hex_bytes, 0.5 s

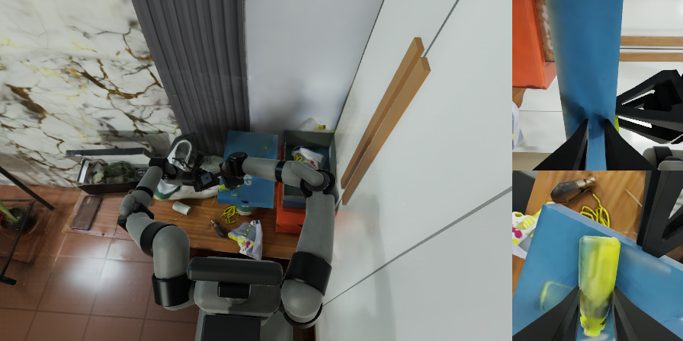R -83 1056 536, -8 100 -3, -36 0 93, 26. L -139 1080 563, 100 0 -10, 0 -100 1, 13. Camera 1346, 1 87 49, 100 -1 0

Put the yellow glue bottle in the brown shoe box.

8197ED5F47FC801800FF8800800800800800800FFF
